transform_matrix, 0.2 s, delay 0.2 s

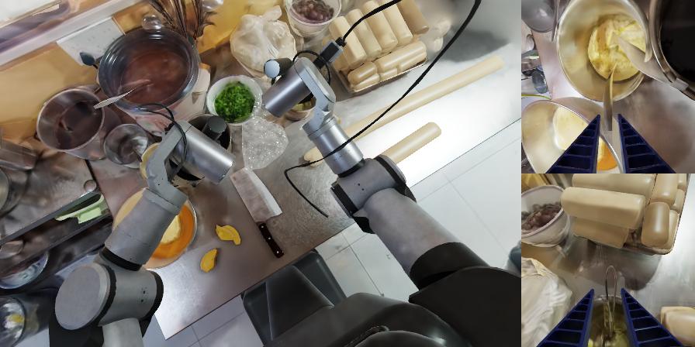R 543 -430 117, 34 -68 -65, -94 -30 -18, 37. L 468 94 97, 24 38 -89, -15 -90 -42, 24. Camera 230 -40 772, 20 -12 -97, -51 -86 0
right matrix: 0.069 -0.939 0.338 0.543 -0.668 -0.295 -0.683 -0.430 0.741 -0.178 -0.648 0.117; gripper: 0.037
left matrix: 0.959 -0.149 0.241 0.468 -0.234 -0.896 0.378 0.094 0.160 -0.419 -0.894 0.097; gripper: 0.024

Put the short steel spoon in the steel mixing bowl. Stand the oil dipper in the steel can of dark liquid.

right matrix: 0.062 -0.940 0.336 0.549 -0.674 -0.288 -0.680 -0.444 0.736 -0.184 -0.652 0.103; gripper: 0.000
left matrix: 0.961 -0.140 0.240 0.472 -0.226 -0.896 0.382 0.098 0.162 -0.421 -0.892 0.091; gripper: 0.000
